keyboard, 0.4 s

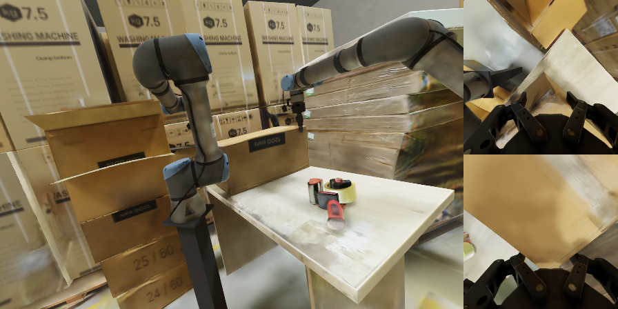R 396 149 1076, 0 100 0, 34 0 94, 88. L -174 143 1078, 0 100 0, 34 0 94, 88. Camera 370, -4 19 98, 98 19 0

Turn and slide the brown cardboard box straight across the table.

R> a5 r1 w17 q2 L> a7 s6 q2
